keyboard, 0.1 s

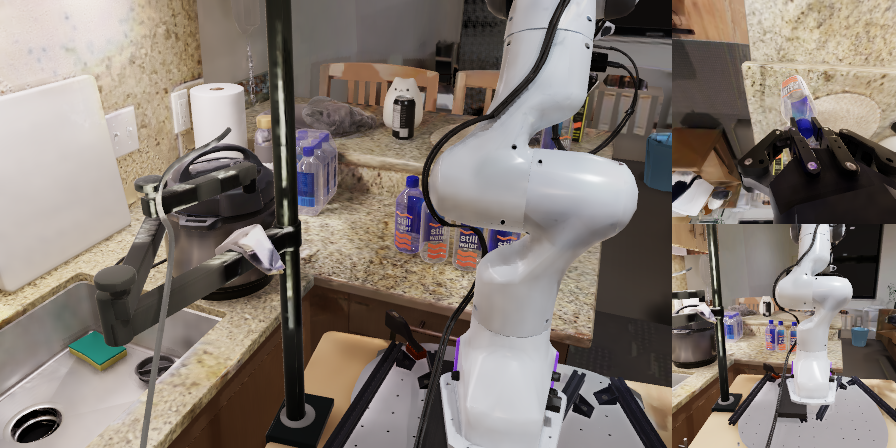R 546 373 1438, 11 95 27, -94 1 35, 28. Camera 823, 0 43 90, 100 0 0

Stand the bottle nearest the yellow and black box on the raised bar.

> x28
